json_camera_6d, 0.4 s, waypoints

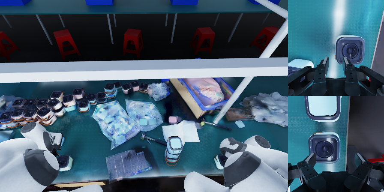R 566 432 941, 0 65 76, 4 76 -65, 80. L -572 368 958, -1 66 76, 16 75 -65, 30. Camera 1114, 1 -65 -76
{"right": {"position": [0.566, 0.432, 0.941], "rotation": [0.999, -0.028, 0.031, 0.041, 0.759, -0.650], "gripper": 0.080}, "left": {"position": [-0.572, 0.368, 0.958], "rotation": [0.987, -0.113, 0.111, 0.158, 0.747, -0.646], "gripper": 0.030}}

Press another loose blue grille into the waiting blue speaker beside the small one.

{"right": {"position": [0.531, 0.316, 1.036], "rotation": [0.998, -0.066, -0.006, 0.045, 0.736, -0.676], "gripper": 0.080}, "left": {"position": [-0.572, 0.368, 0.958], "rotation": [0.987, -0.112, 0.112, 0.158, 0.747, -0.646], "gripper": 0.030}}
